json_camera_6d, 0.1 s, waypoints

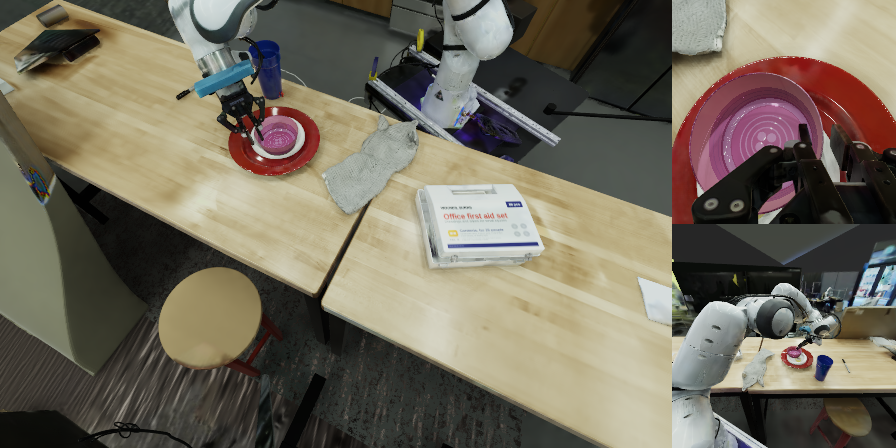R -214 -231 870, 36 79 49, -91 41 2, 24. Camera 724, 1 -48 -88
{"arm": {"position": [-0.214, -0.231, 0.870], "rotation": [0.183, 0.457, -0.871, -0.914, 0.406, 0.021], "gripper": 0.024}}

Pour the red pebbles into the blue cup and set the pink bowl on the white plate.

{"arm": {"position": [-0.216, -0.229, 0.866], "rotation": [0.185, 0.451, -0.873, -0.913, 0.407, 0.017], "gripper": 0.024}}
